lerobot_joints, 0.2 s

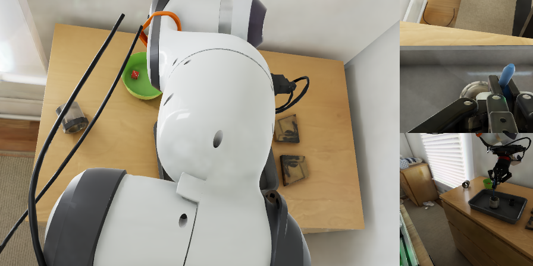R joints -9 49 -5 -75 -15 83 -23, 511 -202 129, -71 -15 -68, -20 98 0, 7. Camera 287 4 850, 32 -20 -93, 4 -97 23
{"j1.pos": -9.3, "j2.pos": 48.9, "j3.pos": -4.8, "j4.pos": -75.1, "j5.pos": -14.6, "j6.pos": 82.6, "j7.pos": -23.1, "grip.pos": 8}

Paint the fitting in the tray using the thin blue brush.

{"j1.pos": -9.3, "j2.pos": 46.7, "j3.pos": -4.9, "j4.pos": -78.9, "j5.pos": -14.7, "j6.pos": 84.3, "j7.pos": -22.7, "grip.pos": 1}
